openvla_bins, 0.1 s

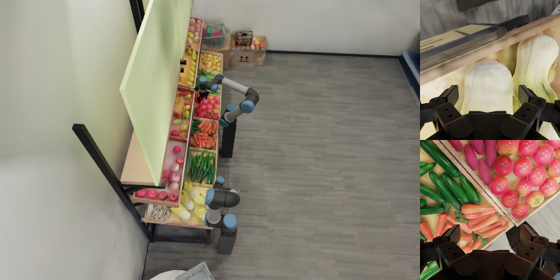R -72 -405 2778, -1 56 83, 70 -59 40, 85. L -1 573 2482, -33 79 52, -29 44 -85, 85. Camera 2679, 1 -56 -83

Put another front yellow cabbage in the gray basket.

128 128 128 128 128 128 255 127 129 129 128 128 128 254
